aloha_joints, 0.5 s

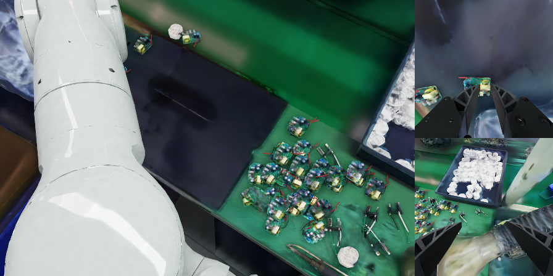R joints -21 12 0 -131 96 37 -20, 357 -316 229, 53 14 -83, 25 -97 -1, 89. L joints 8 -40 91 -39 -34 -37 -16, 317 652 24, 3 10 -99, -97 25 -1, 30. Camera 39 141 805, 31 20 -93, 55 -83 0
[0.146, -0.697, 1.583, -0.678, -0.586, -0.651, -0.277, 0.34, -0.370, 0.208, -0.003, -2.280, 1.674, 0.638, -0.342, 0.99]

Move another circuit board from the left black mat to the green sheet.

[0.164, -0.703, 1.576, -0.666, -0.592, -0.654, -0.277, 0.30, -0.370, 0.208, -0.003, -2.280, 1.674, 0.638, -0.342, 0.99]
